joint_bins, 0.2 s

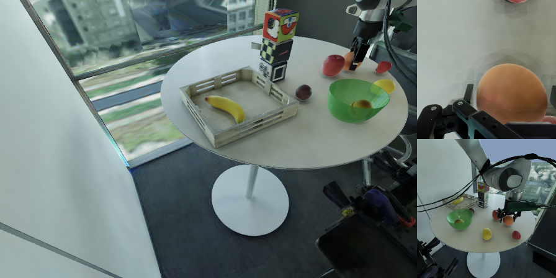R joints -22 38 -5 -98 6 135 -70, 606 -294 24, 0 0 -100, -67 74 0, 88. Camera 162 535 449, 63 -26 -73, -45 -89 -7

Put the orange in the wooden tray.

128 128 128 128 128 128 128 255
